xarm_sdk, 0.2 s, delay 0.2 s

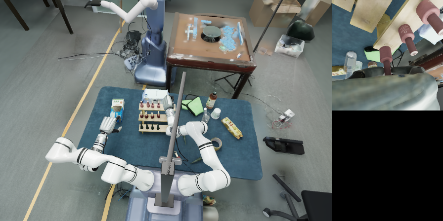R 573 5 241, 47 -40 -79, 76 63 14, 13, tips -2 103 115, -12 120 140, -19 82 91, -37 86 78, -52 84 64. L 323 333 304, 46 -39 -79, 89 23 40, 28, tips -31 93 118, -27 117 154, -7 83 92, 3 93 75, 22 92 73. Camera -185 -1 1327, 54 4 -84, 10 -99 2
right.set_servo_cartesian([573.1, 5.1, 241.1, 170.0, 37.0, 123.6])
right.set_gripper_position(105)
right.move_thumb(-1.6, 103.3, 115.0)
right.move_index(-12.0, 120.4, 139.8)
right.move_middle(-18.7, 81.8, 90.6)
right.move_ring(-37.4, 86.1, 78.0)
right.move_little(-51.5, 83.7, 64.0)
left.set_servo_cartesian([323.5, 333.0, 303.6, 153.2, 27.1, 91.5])
left.set_gripper_position(252)
left.move_thumb(-30.5, 92.7, 118.1)
left.move_index(-27.1, 116.9, 153.5)
left.move_middle(-7.3, 82.5, 92.4)
left.move_ring(2.7, 92.8, 75.0)
left.move_little(21.6, 92.4, 72.7)

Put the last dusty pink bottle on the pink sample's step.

right.set_servo_cartesian([587.8, 19.1, 226.5, 170.4, 41.5, 121.5])
right.set_gripper_position(0)
right.move_thumb(-1.6, 103.2, 115.0)
left.set_servo_cartesian([323.5, 332.9, 303.7, 153.2, 27.1, 91.4])
left.set_gripper_position(284)
left.move_thumb(-30.4, 93.1, 117.3)
